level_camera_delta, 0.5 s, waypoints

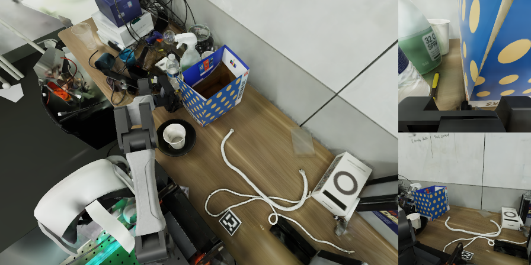R -95 769 501, 78 44 46, 51 -1 -86, 39. Camera 784, 0 91 41, 100 0 0

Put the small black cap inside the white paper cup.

R500500500499501500476
